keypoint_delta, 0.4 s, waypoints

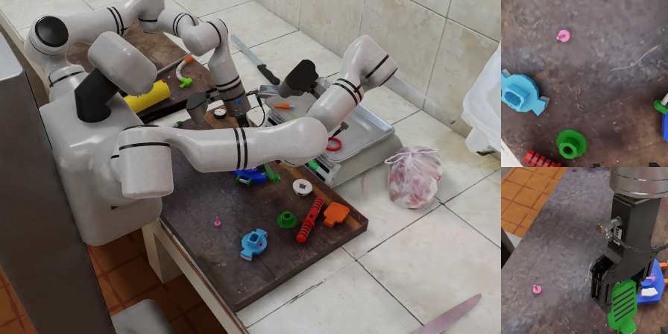R 80 783 897, -43 87 25, 49 -1 87, 58. L 25 858 936, 35 91 -24, -4 27 96, 49. Camera 1010, 0 68 73, 100 0 0

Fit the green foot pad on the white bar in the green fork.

R501501499497499495502500503 L502497504459506474524500532
